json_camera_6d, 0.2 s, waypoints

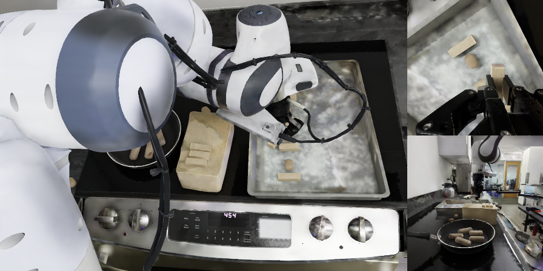R 163 3 934, 21 57 79, -76 -41 50, 16. Camera 872, -17 -58 -80
{"arm": {"position": [0.163, 0.003, 0.934], "rotation": [-0.613, 0.709, -0.349, -0.761, -0.410, 0.503], "gripper": 0.016}}

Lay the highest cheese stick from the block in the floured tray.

{"arm": {"position": [0.214, 0.032, 0.929], "rotation": [-0.884, 0.462, -0.073, -0.404, -0.676, 0.616], "gripper": 0.000}}
